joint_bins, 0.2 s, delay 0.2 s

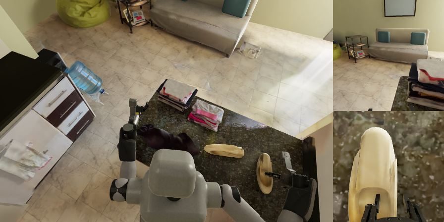R joints -70 48 73 -99 32 60 48, 184 -628 30, 33 -5 -94, -16 -99 0, 43. L joints -10 8 -2 -116 -7 50 -6, 574 234 174, 96 -10 -26, -10 -99 1, 70. Camera -97 38 1135, 54 1 -84, 6 -100 2

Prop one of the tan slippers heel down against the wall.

129 128 128 127 128 130 126 0 128 128 128 128 128 128 128 255
